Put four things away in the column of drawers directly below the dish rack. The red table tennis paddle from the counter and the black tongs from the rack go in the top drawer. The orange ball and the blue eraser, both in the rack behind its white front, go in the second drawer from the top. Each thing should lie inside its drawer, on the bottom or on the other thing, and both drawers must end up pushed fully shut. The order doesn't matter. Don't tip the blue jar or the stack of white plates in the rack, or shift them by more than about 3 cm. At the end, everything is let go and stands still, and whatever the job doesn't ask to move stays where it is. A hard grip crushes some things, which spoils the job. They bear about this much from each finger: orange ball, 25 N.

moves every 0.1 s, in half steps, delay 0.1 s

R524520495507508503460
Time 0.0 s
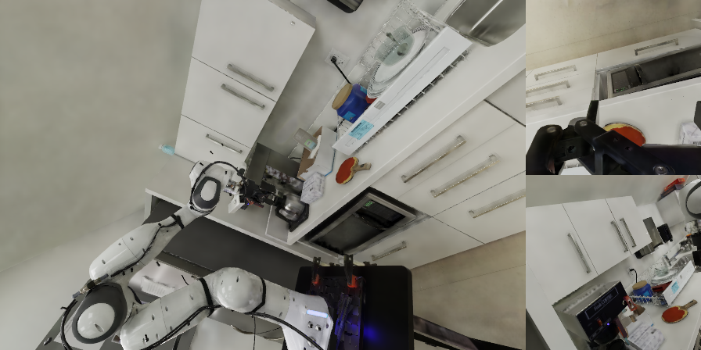C509 R420562441503600509424496564088e337469352

R548542489514516503460
R588576480525528508460
R615602471532536511467
R632618467538540513477
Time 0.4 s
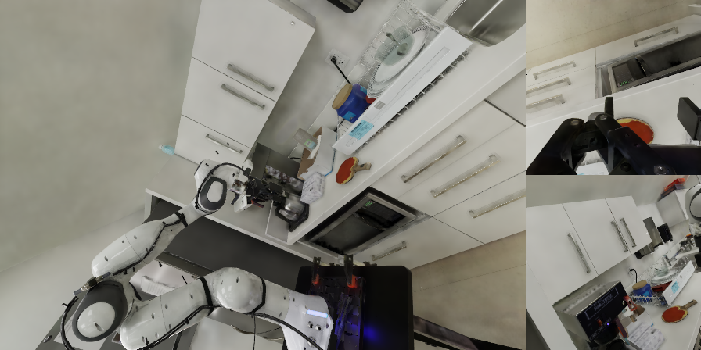C509 R427567440502599517430490570058e340468353

R642624465538542513487
R631614469532538511500
R620602475527534509500
R603582486521526506500
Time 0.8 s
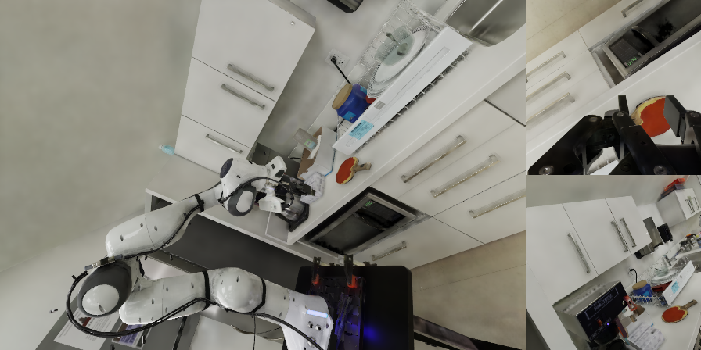C509 R445584434501593537448469580040e356463361

R596566492517522505500
R589556493514518503500
R585550493513516501500
R583548493511516500500
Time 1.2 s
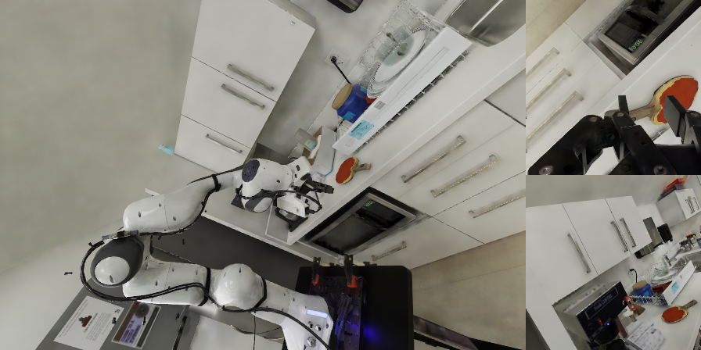C509 R456594432502588547460458582040e371462370

R581548492513514501500
R584554491514516502500
R591558489516516502500
R608574483520522504500
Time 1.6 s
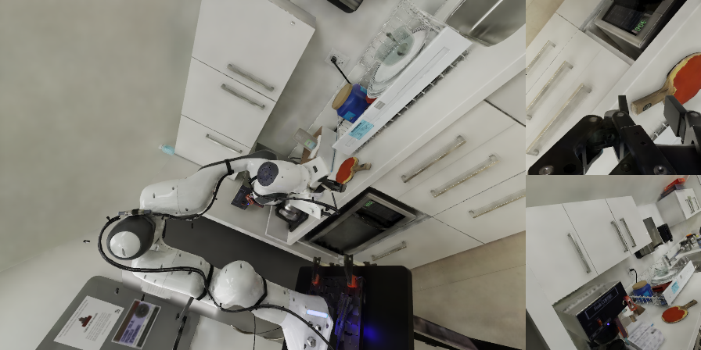C509 R464601430506584554470450581040e381464384

R621588478522526505500
R641608471527532507500
R654626465531536508500
R659642470533538509500
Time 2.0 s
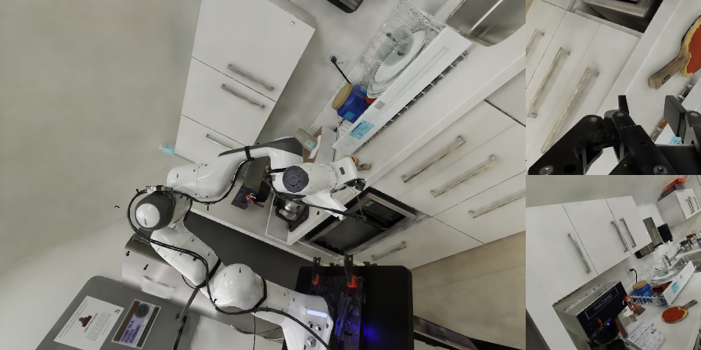C509 R479611428513576563485438577040e395473402

R660654472535538510500
R656662481537538509500
R652666488539538509500
R637672504539538509500
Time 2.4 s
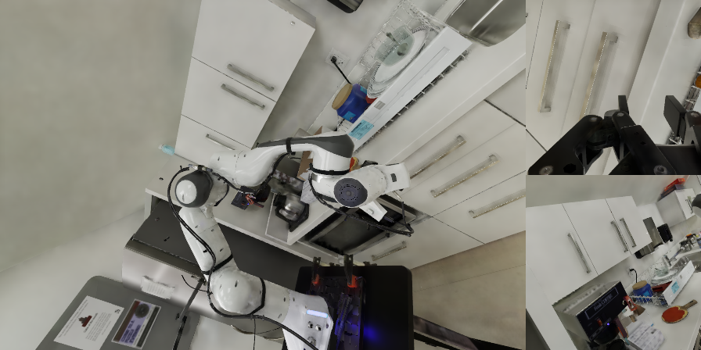C509 R499630423524565572504425567040e417494411

R625674516539538511500
R605654538533530509500
R592632555525522508500
R584602571517514505500
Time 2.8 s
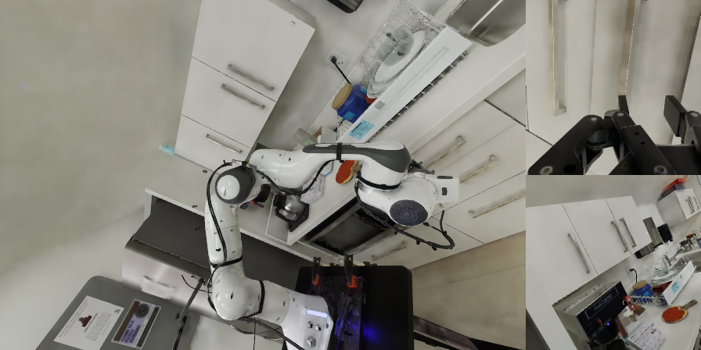C509 R513655424534555576518417552040e433518408

R579578582514510503500
R571558574508508501500
R563546562504506500500
R548530535502506501500
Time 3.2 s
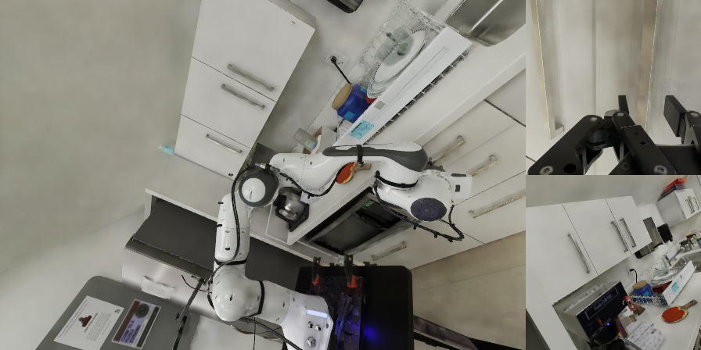C509 R520666435536551578521414546040e436533408

R537518515502506501500
R529510503502506501460
R524504499502508501460
R522502498502508501464
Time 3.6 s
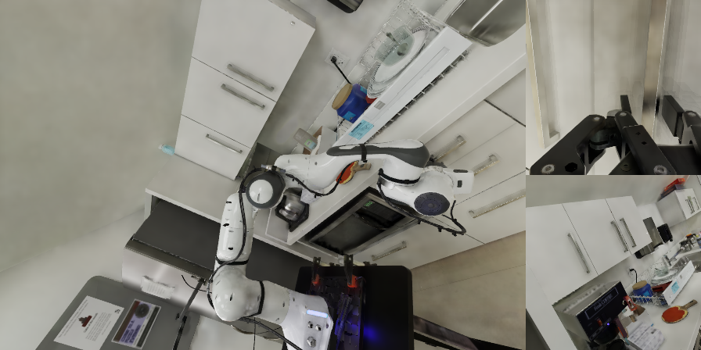C509 R523669438535550579520414546031e436537409

R520502497502508501474
R516506493499506502483
R516506493499506502483
R516506493499506502483
R516506493
R516506493
R516506493
R516506493
R516506493
R502506468
R491506442
R471506402
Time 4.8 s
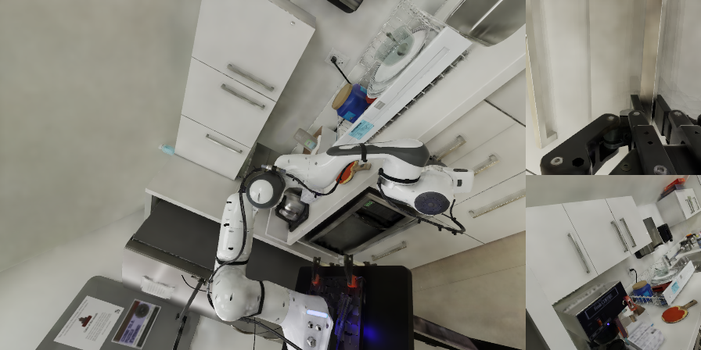C509 R523668439536550579521413545017e436537408

R452506362
R434506327
R424506305494504500490
R419506296492506499490
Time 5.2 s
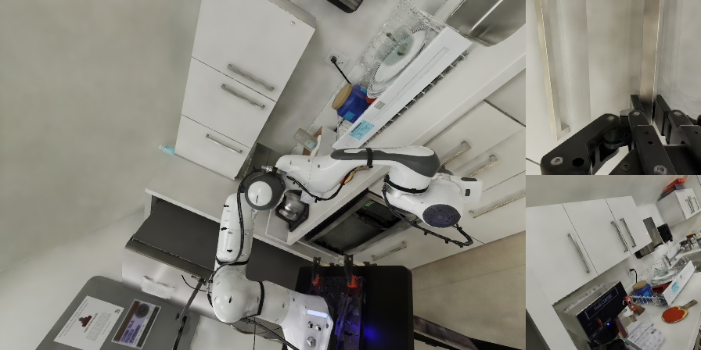C509 R519668429536547581521412542017e438536404

R420508297490506498490
R422508304490506498490
R426508310490506498490
R431508323490506498490
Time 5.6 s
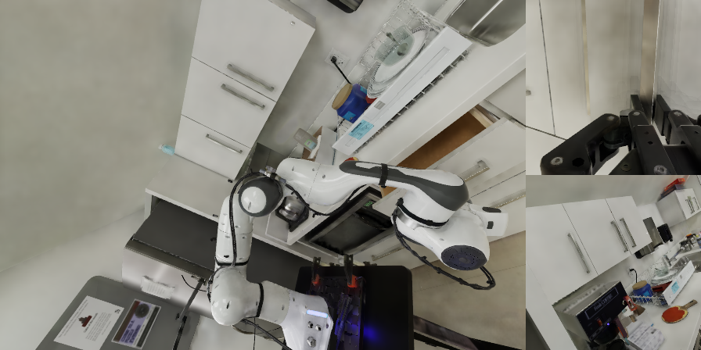C509 R507668406536547581521412542017e440534393

R436508334490506498490
R450508363490504498490
R463508388489504500490
R481508425492504499490
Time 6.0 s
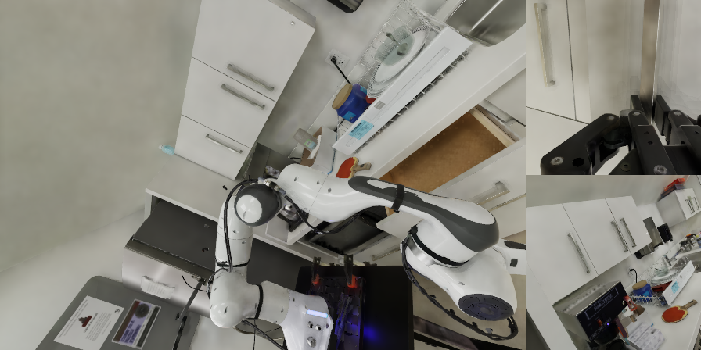C509 R498668386537547580522412542017e441533384

R494508452492502499490
R500508468492502499490
R502508473492502499490
R502508473492502499490
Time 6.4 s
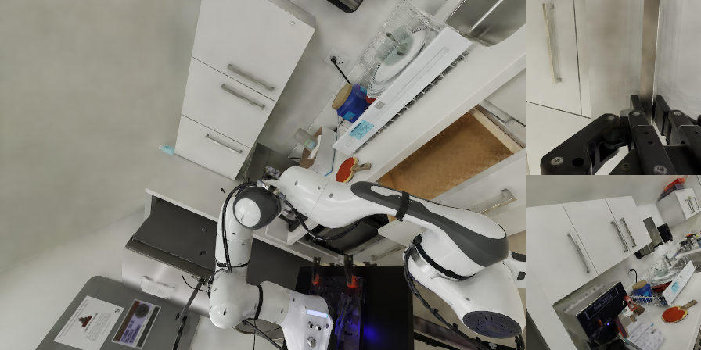C509 R496668382537547580522412542017e441533381

R502508473492502499490
R502508473492502499490
R502508473492502499490
R503508471492502499525
R503506471492502499525
R492488451491502501525
R480462438494500500516
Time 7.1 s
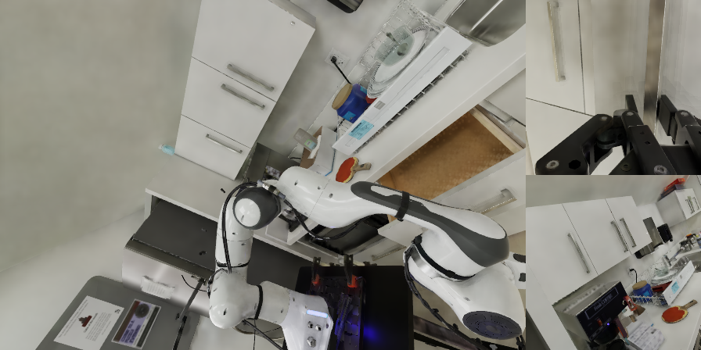C509 R496669380537549578523413544031e441532381

R474414453484500507506
R469372475476498512500
R472330517464500520500
R476300555455502527500
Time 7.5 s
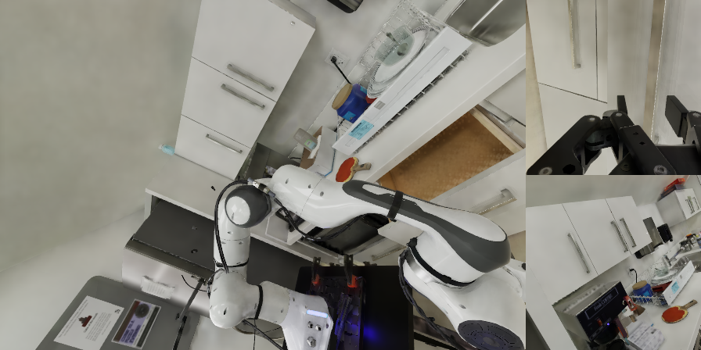C509 R496663369537558573525419553042e439525383

R470308606455508531526
R460326641459514533526
R447370668468522532522
R438408674475526531512
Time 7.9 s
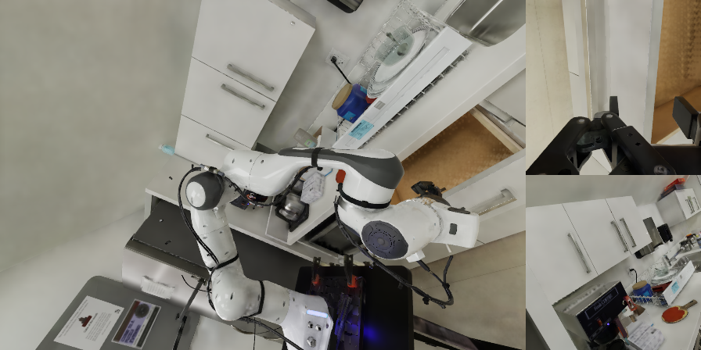C509 R499639379530579553537439570060e426499401

R437438660480528529500
R441452645482526527500
R451460627486524524500
R457464616487522521500
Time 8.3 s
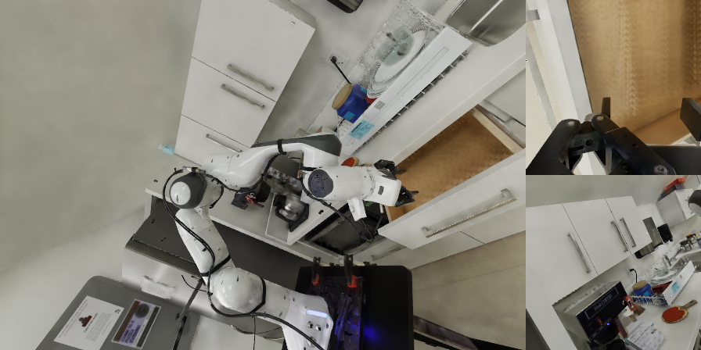C509 R496630403526589538554454571068e409487414

R461468607490520520500
R461470601490518520500
R464470600491518518500
R468470599491516518500
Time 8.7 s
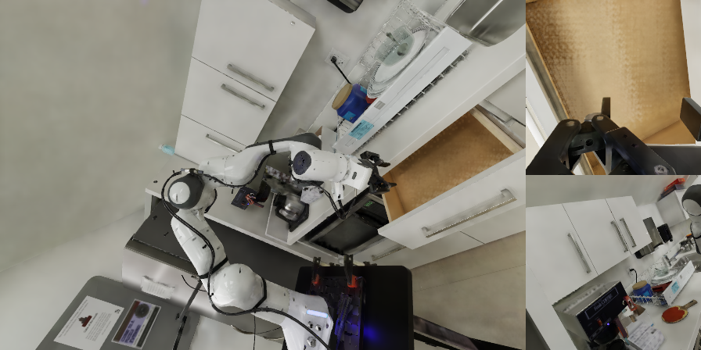C509 R494626419522593528565465567068e401484421

R470472600490516515500
R474472597490516515500
R472474595489516517500
R473476593487516516500
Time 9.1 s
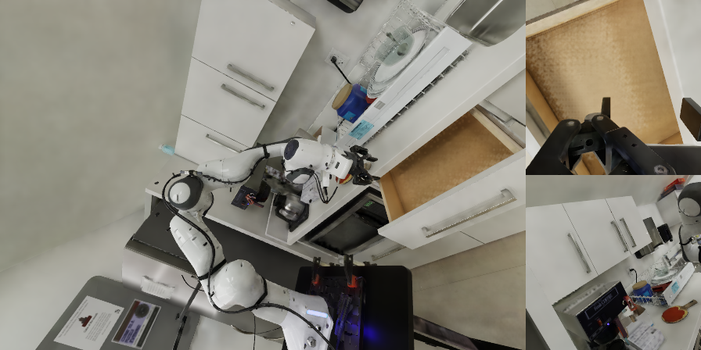C509 R492622434518596521573473563068e394483425

R472480596486516518500
R469484602485516520500
R468486610482518523500
R469486615481520525500
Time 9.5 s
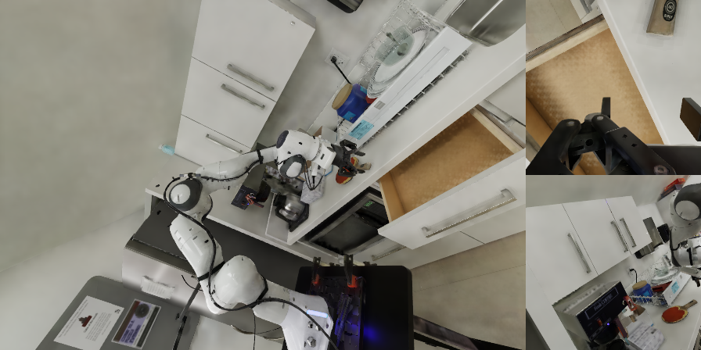C509 R490618450514598515579480558068e388484431

R469486619479520524500
R471484620478520523500
R476488596479518520500
R480492570480514518500
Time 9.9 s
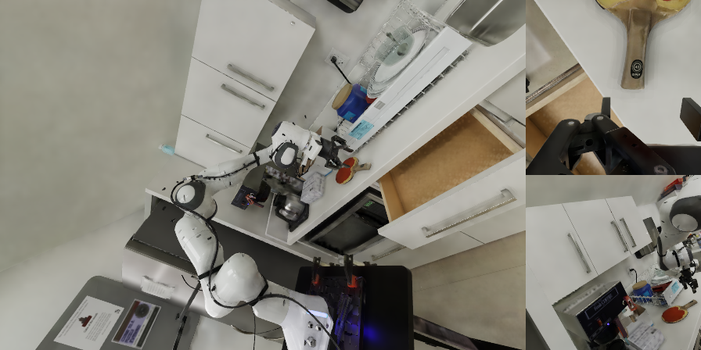C509 R486614470506599508586490551068e383489438

R485498531484508513500
R488502504487506512500
R487502488489504511500
R484500485492502510500
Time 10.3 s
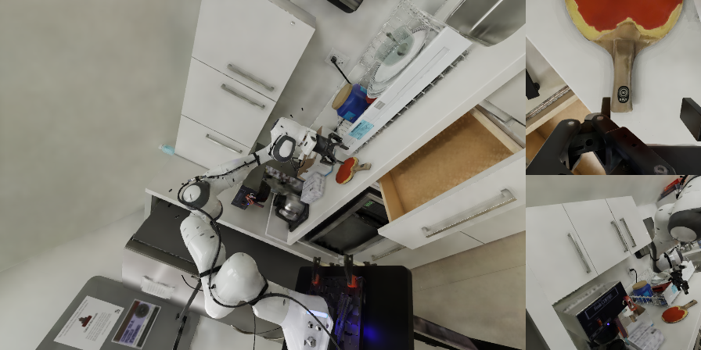C509 R486614478504600503588495547068e383494442

R482500486494500510500
R480498485494500510500
R483498489494500509500
R488498493
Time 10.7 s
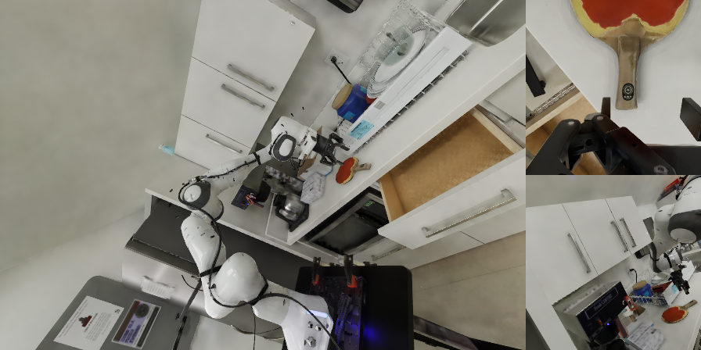C509 R486614477502600501588498547068e383495443

R492500499
R496500500
hold
hold
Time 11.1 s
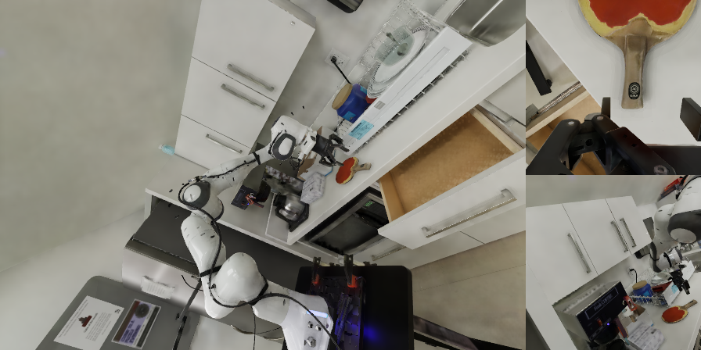C509 R484613476500600499588501547068e383495443

hold
R503532503
R507562505
R507594505
R510616506
R515610506504500495500
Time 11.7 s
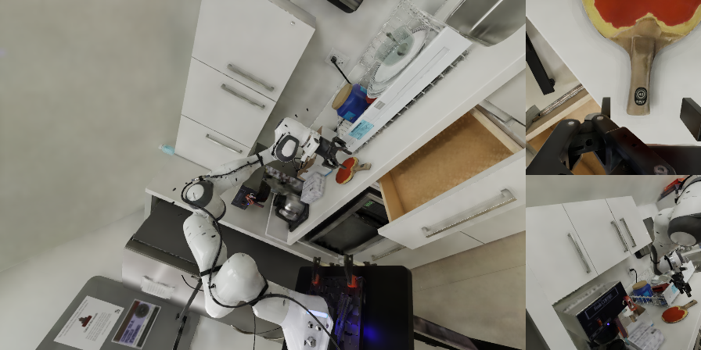C509 R483620476498600497588503547068e384498444

R517594507506498496500
R514574508507498494500
R510558508509496495500
R510538508510496496500
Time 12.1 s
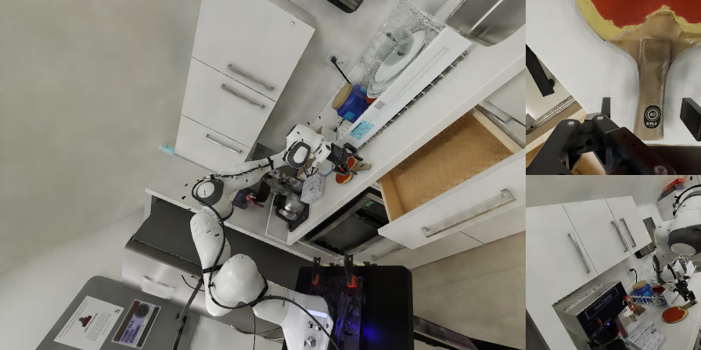C509 R483633475498600496589504545068e387504447

R510522508510496497500
R511512509510496497500
R513506510510496497500
R513506512510496497460
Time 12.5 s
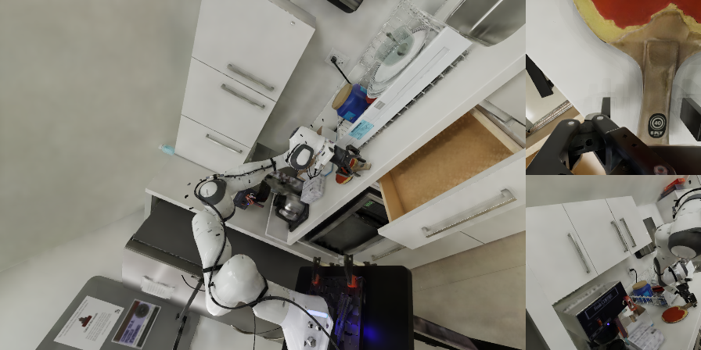C509 R483636475498600496589503545068e388506448

R511508511510496497460
R508508507508496497460
R505504504505498498460
R502502501503498499460
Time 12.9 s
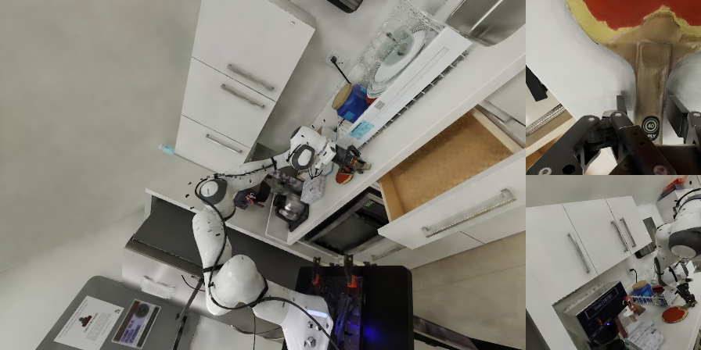C509 R484637476500600499588501547038e389506448

R497500501500500500467
R497500501500500500467
R497500501500500500467
R496476498
